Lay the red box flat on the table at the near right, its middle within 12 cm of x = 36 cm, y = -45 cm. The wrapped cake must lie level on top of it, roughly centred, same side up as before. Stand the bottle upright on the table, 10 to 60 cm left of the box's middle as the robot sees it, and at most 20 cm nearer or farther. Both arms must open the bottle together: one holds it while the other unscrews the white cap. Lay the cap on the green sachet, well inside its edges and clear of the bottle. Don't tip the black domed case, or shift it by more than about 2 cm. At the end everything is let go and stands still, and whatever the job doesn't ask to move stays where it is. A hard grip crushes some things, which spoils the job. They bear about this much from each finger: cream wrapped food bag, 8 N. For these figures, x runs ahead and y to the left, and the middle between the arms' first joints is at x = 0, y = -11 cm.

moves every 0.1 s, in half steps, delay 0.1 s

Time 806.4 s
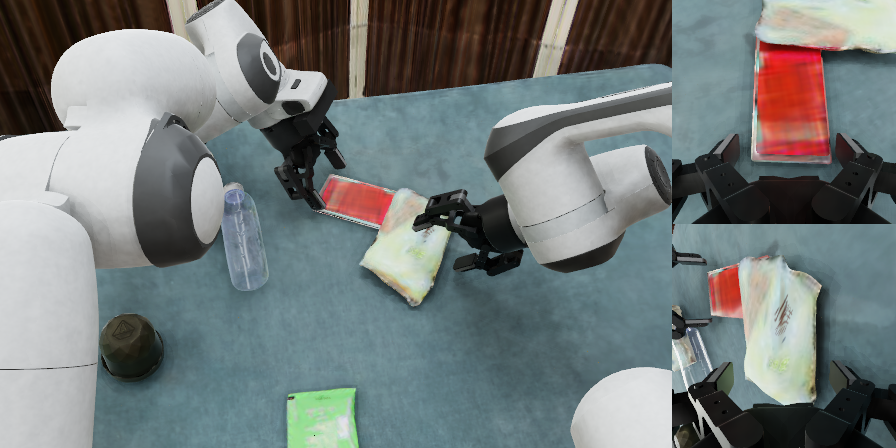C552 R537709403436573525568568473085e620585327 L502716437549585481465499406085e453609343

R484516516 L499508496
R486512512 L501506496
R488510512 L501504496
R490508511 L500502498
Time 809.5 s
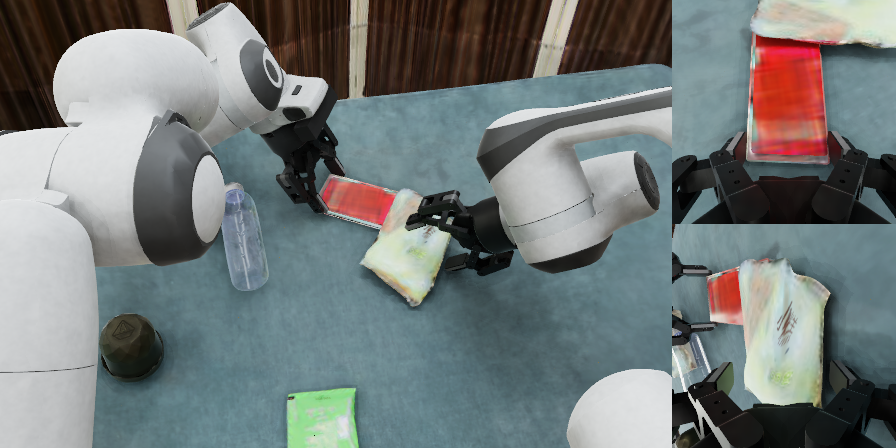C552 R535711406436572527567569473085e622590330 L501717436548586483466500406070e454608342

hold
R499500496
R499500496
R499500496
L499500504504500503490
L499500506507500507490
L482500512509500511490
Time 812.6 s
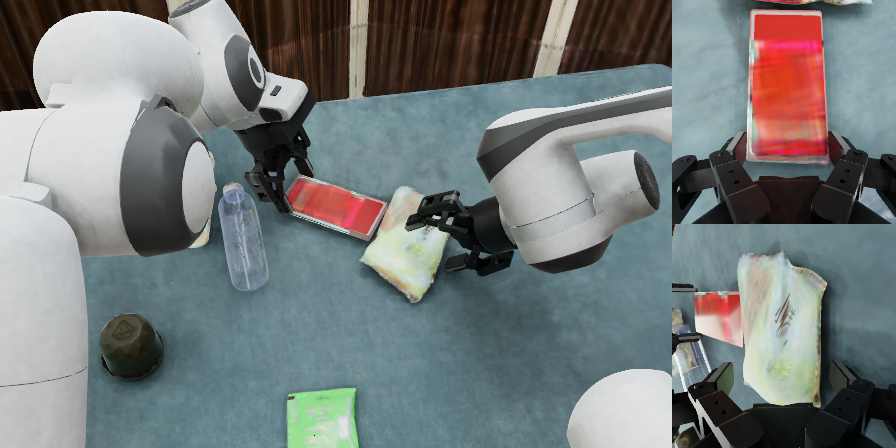C552 R535711405436572526567569473085e621589330 L488715434537592485462500408070e452600339

L501502508
L501502506
L501502506
L501502506
L501504506
L501504504
L501504504
L500504502
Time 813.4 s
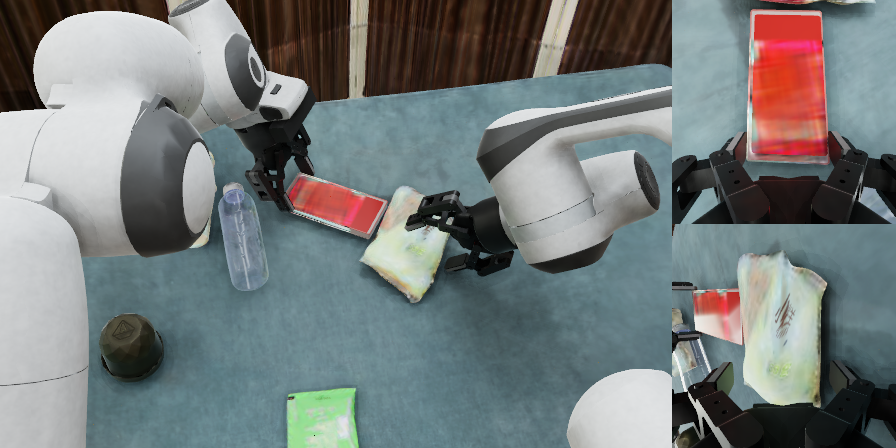C552 R535711405436572526567569473085e621589330 L488715435537592485462500408070e452601339

hold
hold
hold
L500496498
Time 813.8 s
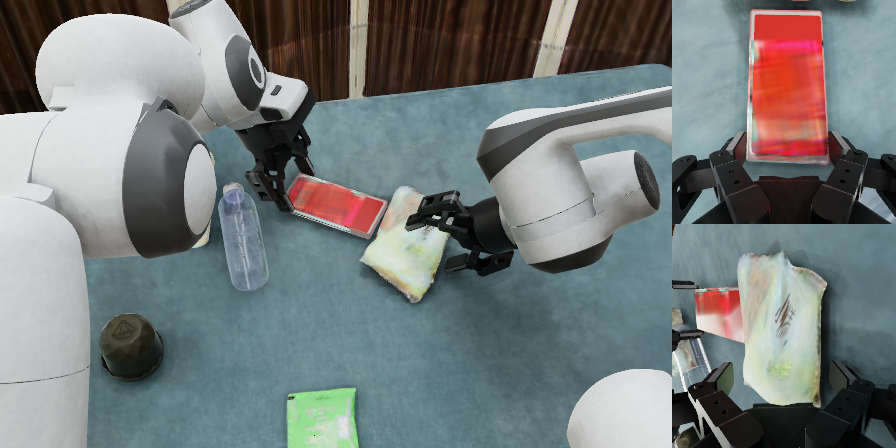C552 R535711405436572526567569473085e621589330 L488716435537592485462500407070e452601340

L501498496
L501498496
L501498496
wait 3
R501500504 L505498493503502508490
R501500510500504500500 L510500487506504517490
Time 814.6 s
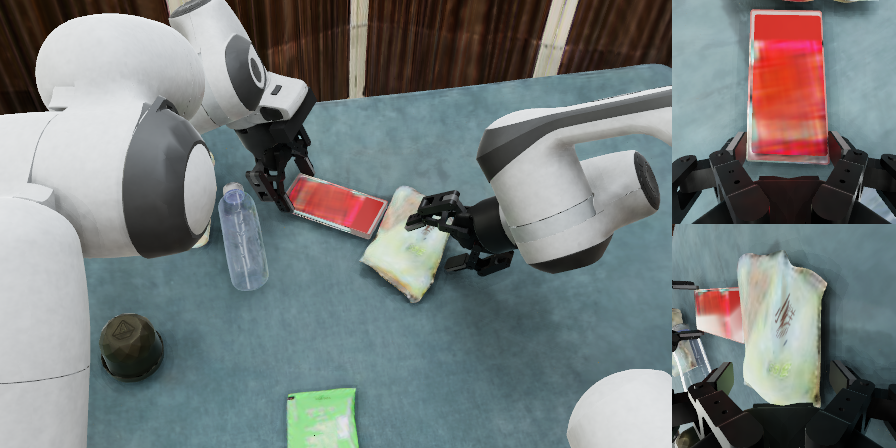C552 R535711405436572526567569473085e621589330 L488716435536592485462499408070e453601339

R501500510 L515500480508502517490
R501500510 L518498472508502515490
R501500510 L511500465506500513490
R503500510 L502500460506500513490
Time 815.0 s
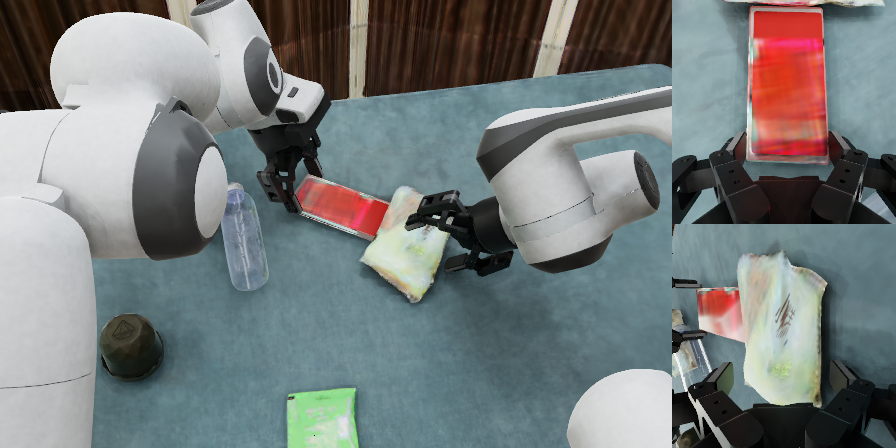C552 R535711405436572526566569472085e621589330 L493716433531594487461500408070e456599338

R501502508 L499500462506500513490
R501502508 L501502464506500513490
R499502506 L507502465504500513490
R497502506 L511502467504500513490
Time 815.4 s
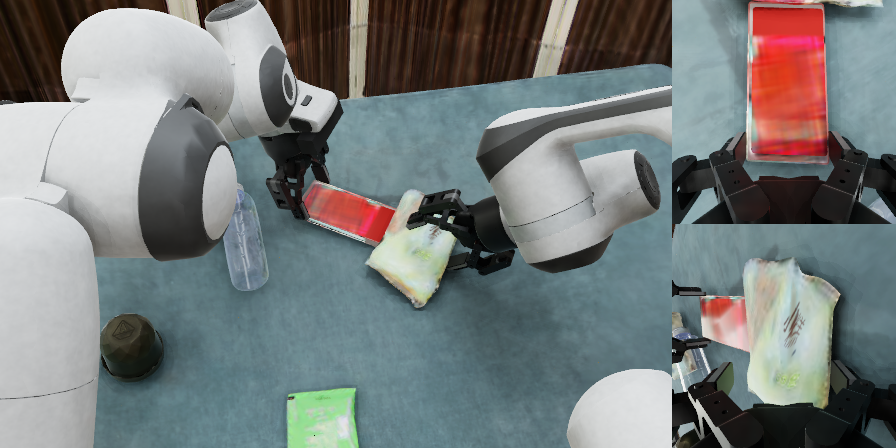C552 R536711406436572527567569472085e621589330 L495716430527596488461500408070e458596336

R495502503 L512502469503500510490
R495502503 L512502471503500508490
R496502501 L503500478503500506490
R496502501 L494500483503498506490
